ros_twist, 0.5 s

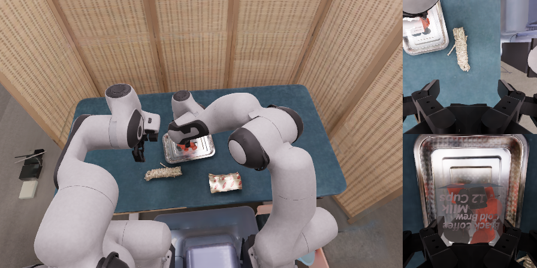R 517 101 67, 0 1 -100, -98 -18 0, 75. L 329 244 301, -1 -1 -100, -100 1 1, 85. Camera -139 25 1130, 54 0 -84, -2 -100 -1

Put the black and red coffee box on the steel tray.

right_twist: {linear: {x: 0.000, y: 0.000, z: 0.000}, angular: {x: 0.00, y: 0.00, z: 0.00}}
right_gripper: {position: 0.035}
left_twist: {linear: {x: 0.000, y: 0.000, z: 0.000}, angular: {x: 0.00, y: 0.00, z: 0.00}}
left_gripper: {position: 0.085}
